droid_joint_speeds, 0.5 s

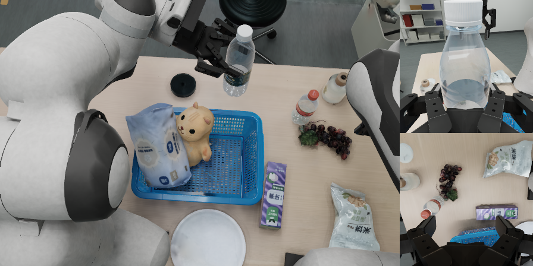R joints 4 -38 -2 -148 0 110 51, 346 -233 340, 0 3 -100, -100 5 0, 85. L joints -11 -9 14 -137 -66 95 84, 422 46 360, -14 -93 -34, -99 15 0, 55. Camera -51 58 1055, 38 6 -92, 17 -99 0

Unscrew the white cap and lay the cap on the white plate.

[0.67, 0.46, -0.22, 0.82, -0.02, -0.37, 0.85, 0.00, 0.00, 0.00, 0.00, 0.00, 0.00, 0.00, 0.00, 0.81]
